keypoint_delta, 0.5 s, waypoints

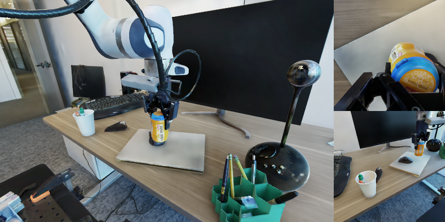R -31 252 503, -2 100 -1, -78 -1 62, 58. Camera 383, -1 37 93, 100 3 0

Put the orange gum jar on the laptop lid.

R469529485475499528539501479
